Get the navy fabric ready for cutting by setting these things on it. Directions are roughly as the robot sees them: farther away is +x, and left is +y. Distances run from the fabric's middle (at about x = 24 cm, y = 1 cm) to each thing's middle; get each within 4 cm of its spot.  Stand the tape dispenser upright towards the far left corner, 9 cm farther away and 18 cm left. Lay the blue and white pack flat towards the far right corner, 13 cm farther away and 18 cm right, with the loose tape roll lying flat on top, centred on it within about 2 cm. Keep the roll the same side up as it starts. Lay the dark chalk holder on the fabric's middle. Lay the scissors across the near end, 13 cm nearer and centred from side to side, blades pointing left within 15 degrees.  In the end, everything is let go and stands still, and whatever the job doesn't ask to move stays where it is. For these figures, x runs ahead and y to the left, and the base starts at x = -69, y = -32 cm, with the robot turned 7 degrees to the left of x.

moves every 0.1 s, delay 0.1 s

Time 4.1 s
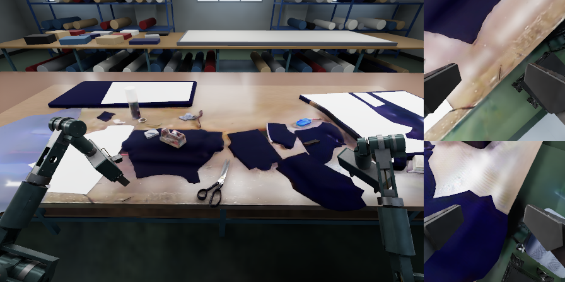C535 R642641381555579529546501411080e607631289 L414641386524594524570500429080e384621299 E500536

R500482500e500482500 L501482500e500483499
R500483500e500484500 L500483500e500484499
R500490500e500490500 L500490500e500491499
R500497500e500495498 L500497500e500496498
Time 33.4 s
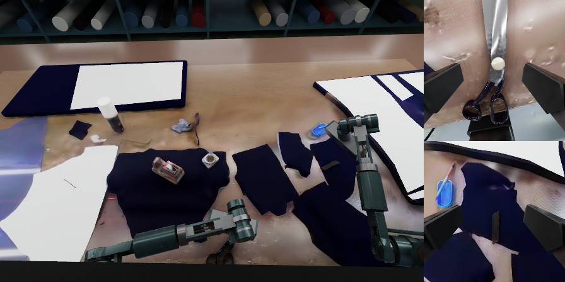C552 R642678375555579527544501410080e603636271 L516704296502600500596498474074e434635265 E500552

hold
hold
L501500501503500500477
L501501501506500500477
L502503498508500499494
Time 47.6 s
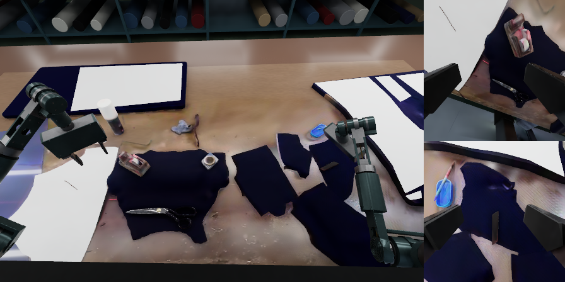C553 R646681377554579529547501411080e609637272 L395656343500600501584499555079e364621274 E500552

L498500497
hold
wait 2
R500506500e500506500 L500507500e500506501
R500513500e500513500 L500514500e500513501
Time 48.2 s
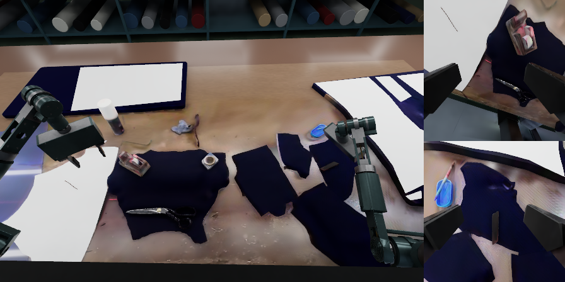C553 R646682377554579529547501411080e609638272 L395657342500600501584500554079e362622273 E500552

R500518500e500518500 L500518500e501518501
R500518500e500518500 L500518500e501518501
R500518500e500518500 L500518500e500518501
R500518500e500518500 L500518500e500517501
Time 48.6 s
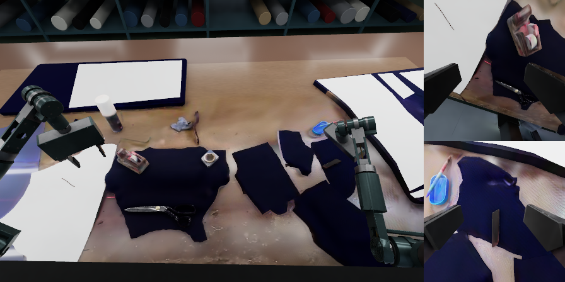C552 R641681377555579528545501411080e602637272 L390656347500600501585500553079e356621277 E500552

R500518500e500518500 L500518500e500517500
R500518500e500518500 L500518500e500518500
R500518501e500518500 L500518500e501518501
R500518500e500518500 L500518500e501518500
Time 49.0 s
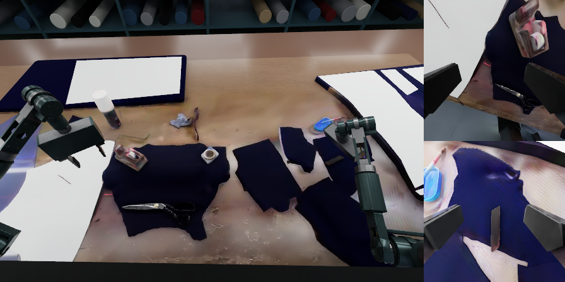C552 R647679376555579527544501410080e608634271 L396654348500600501586500552079e361618280 E500552

R500517500e500518499 L500518500e500517500
R500518500e500518500 L500518500e500517500
R500512500e500512500 L500512500e500512500
R500506500e500506500 L500506500e500506500
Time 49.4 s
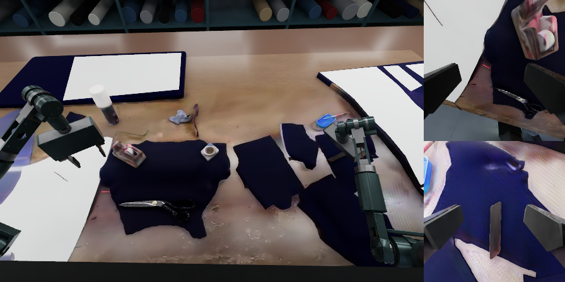C552 R642677375555579528544501410080e603632270 L390652346500600501585500552079e356617277 E500552

R500503500e500504500 L500503500e500503501
R500503500e500505500 L500503500e500504501
R500503500e500506500 L500503500e499504501
R500504500e500505500 L500504500e500504500
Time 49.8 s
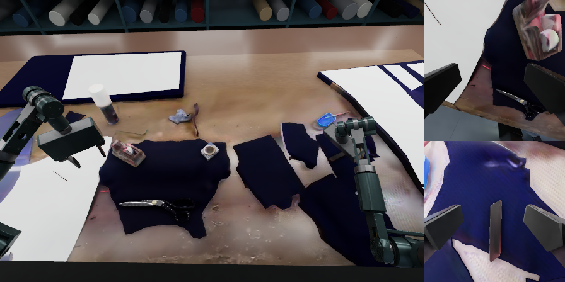C552 R642678375555579528544501410080e603632270 L390653346500600501585500552079e357617277 E500552

R500503500e500504500 L500503500e500503500
R500502500e500504500 L500504500e499504501
R500503500e501505500 L500503500e499504501
R500503500e501506500 L500503499e499505501
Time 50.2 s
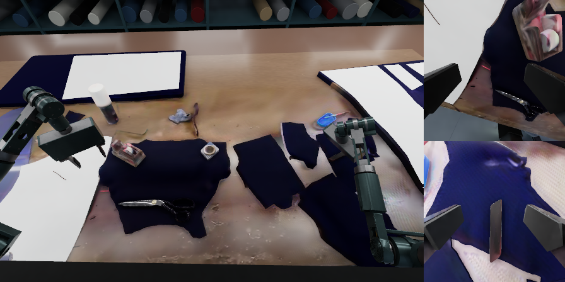C552 R642678375555579528545501410080e603632270 L390653346500600501585500552079e357617277 E500552

R500504500e500505500 L500504500e500505500
R500503500e500504500 L500503500e500503501
R500503500e500505500 L500503500e499504501
R500503500e500506500 L500503500e499504501
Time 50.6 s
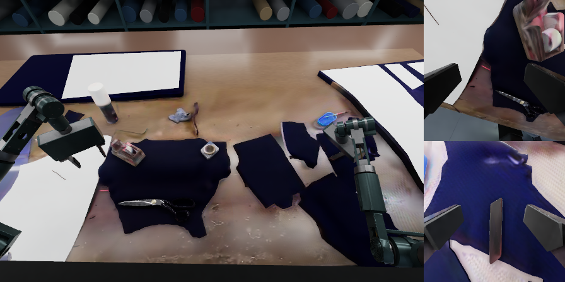C551 R639677379555579527543501410080e599632275 L387652353500600501586500551079e353616284 E500552

R500504500e500505500 L500504500e500504500
Re500502500 L499502500e500502500
Re500502500 Le500502500
Re500502500 Le500502501
Re501502500 Le499501501
Re500502500 Le499501501
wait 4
R499505499501501499470
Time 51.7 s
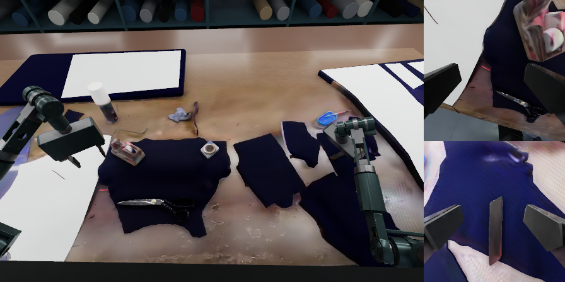C551 R639677379555579527544501410080e599632274 L387652353500600501586500551079e353616284 E500552

R497508497502501498470
R495510496501501497491
R496511496501502497500
R497509497
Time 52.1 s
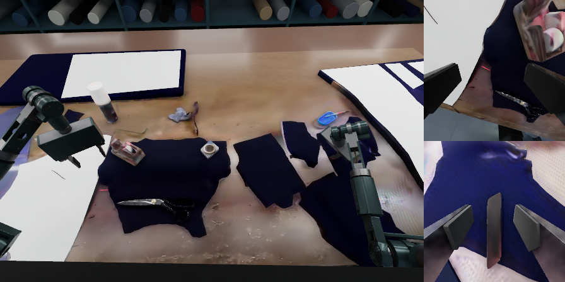C551 R638679378559576528542501409053e598633273 L387652353500600501586500551079e353616284 E500552

R498507498
R499503500
hold
hold
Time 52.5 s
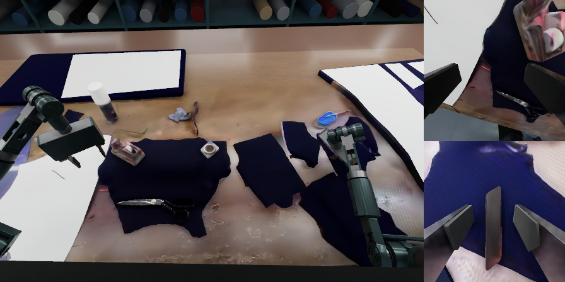C551 R637682378559576528541501409052e597633272 L387652353500600501586500551079e353616284 E500552

hold
R500503499
R500504500
R500504500
R500505500
R500505500
R500500500
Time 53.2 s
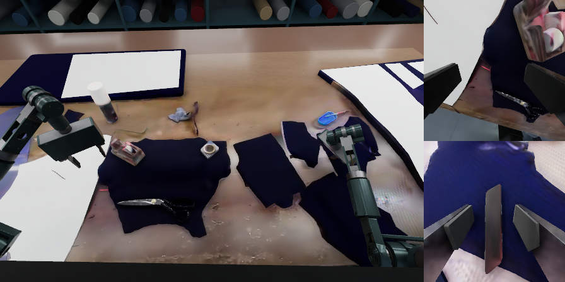C551 R638683378560575528541501409052e597633272 L387652353500600501586500551079e353616284 E500552

R500500500
hold
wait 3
R500499500500500500460
R500498500500500500460
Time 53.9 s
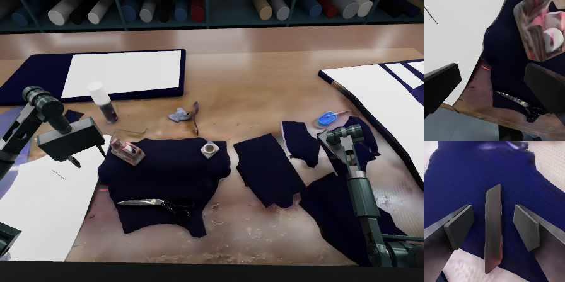C551 R638682378559575528541501409030e597633272 L387652353500600501586500551079e353616284 E500552

R500500500500500500470
R500500500500500500481
R500500500500500500482
R500500500500500500482
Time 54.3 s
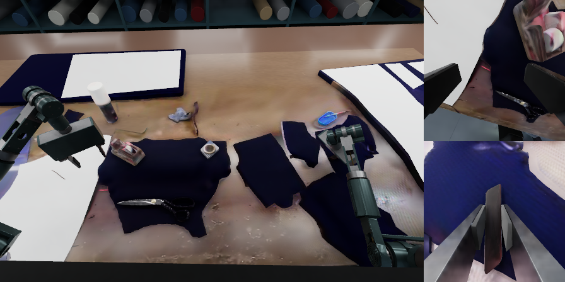C551 R637683378559576528541501409019e597633272 L387652353500600501586500551079e353616284 E500552

R498491500500499500490
R496482500
R478480498500493500490
R461481497500486500490
R447488494500482500490
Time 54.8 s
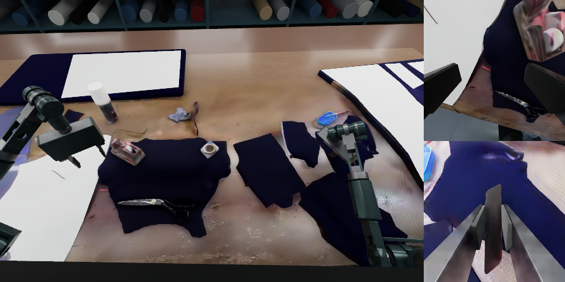C551 R628674377556576534551501414019e596635268 L387652353500600501586500551079e353616284 E500552

R438494493500479500490
R435499492500478500490
R435501492500479500490
R435501492500479500490
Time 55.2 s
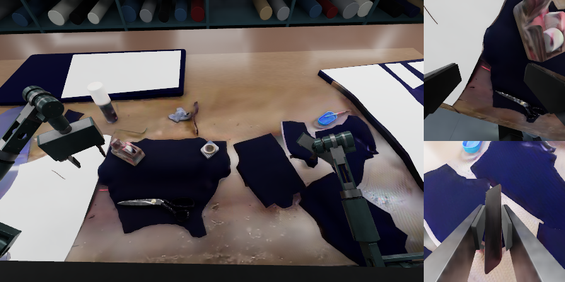C551 R604672375544576548573501432019e594638260 L387652353500600501586500551079e353616284 E500552

R435501492500478500490
R435501492500478500490
R435501492500478500490e493502490
R434501492500479500490e492502493
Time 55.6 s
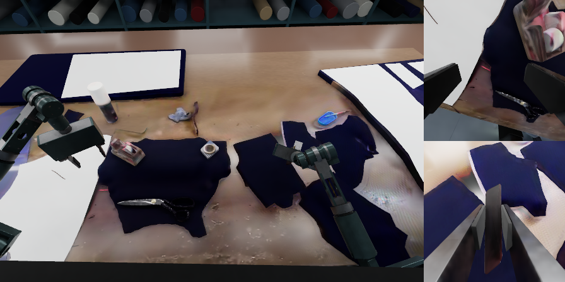C551 R575672372526575560592501460019e593639254 L387652353500600501586500551079e353616284 E500552

R434501492500479500490
R435500492500478500490
R435500492500478500490
R435500492500479500490
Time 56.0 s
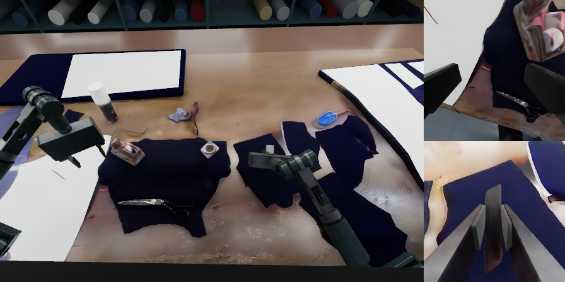C551 R546673368504575565600501492019e591639253 L387652353500600501586500551079e353616284 E500552

R435500492500479500490
R435499493500478500490
R435499493500478500490
R435499493501479500490e482495514
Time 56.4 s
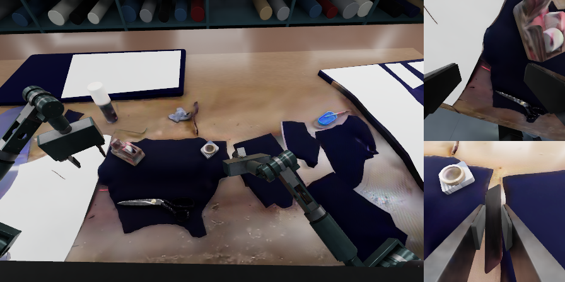C551 R513673365480576562595501530019e586636260 L387652353500600501586500551079e353616284 E500552

R435500492501479500490e479493516
R435500491500479500490
R435499492500479500490
R435498493500478500490
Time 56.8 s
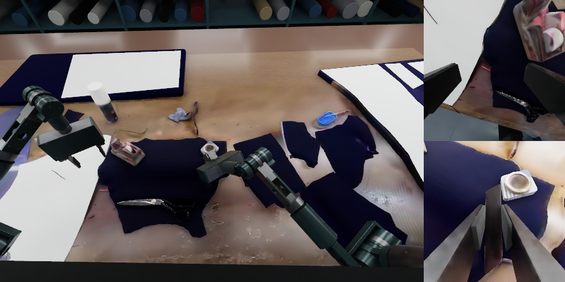C551 R484673361460575553581501559019e577632268 L387652353500600501586500551079e353616284 E500552

R435498493500478500490
R435501493501479500490
R435503493501479500490
R447507494500483500490e469471526
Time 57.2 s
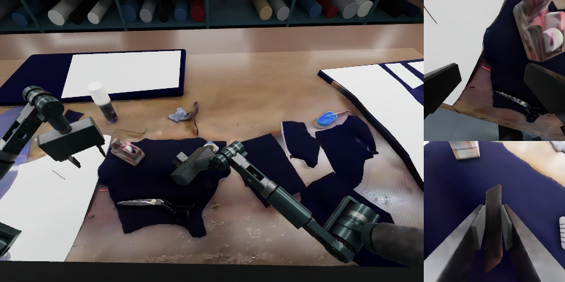C551 R459673358447575539560500580019e567624278 L387652353500600501586500551079e353616284 E500552

R457510495500486500490e472472521
R474514497500491499490
R487516498500496499490
R494513499
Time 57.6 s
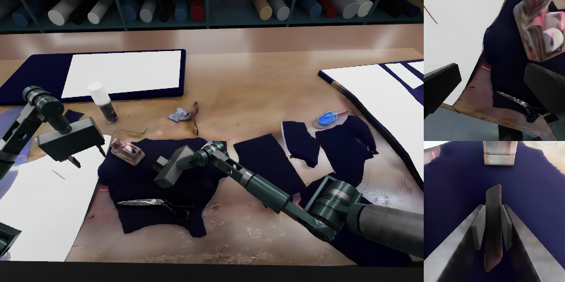C551 R443679356441575529544500590019e556615285 L387652353500600501586500551079e353616284 E500552

R499509500
R500505500
Re502498504
Re503498504
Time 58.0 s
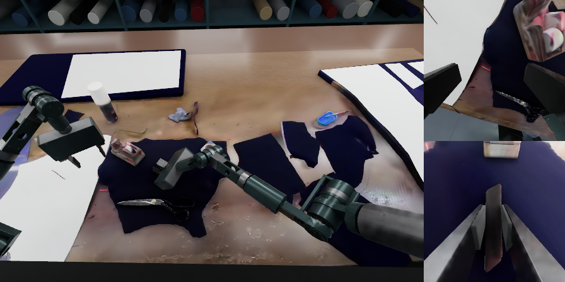C551 R442682356440575528543500590019e554613286 L387652353500600501586500551079e353616284 E500552

hold
hold
hold
R500500500500500500524
R500500500500500501524
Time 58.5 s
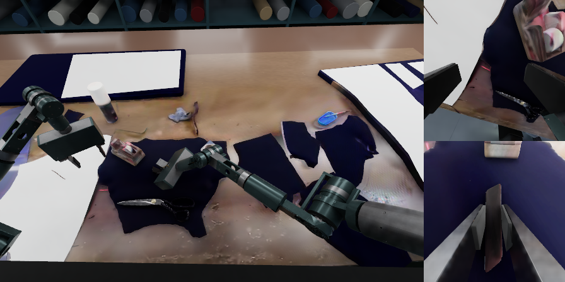C551 R442682356441575528543500590025e555613287 L387652353500600501586500551079e353616284 E500552

R500500500500500501512
R500499500
R500490500e505497507
R500481500e508497509
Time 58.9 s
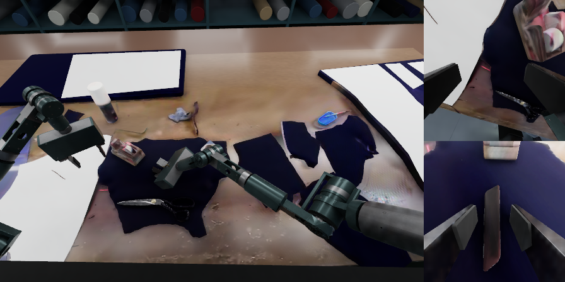C551 R442680356440575528543501590043e556613288 L387652353500600501586500551079e353616284 E500552

R504468499500500499500
R508457497
R521453492500501499500
R533454486500503498500
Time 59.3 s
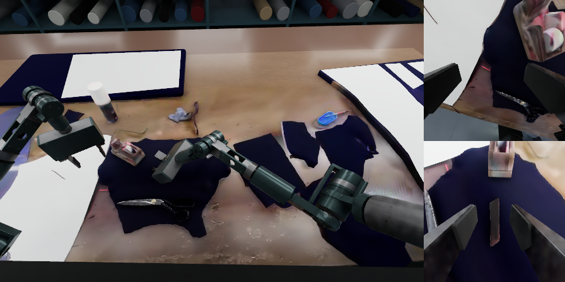C551 R447663354442577528544501590043e565614291 L387652353500600501586500551079e353616284 E500552

R545469481499504498500
R553482476498503497500
R558493474499503496500e550514497
R559500475499504496500
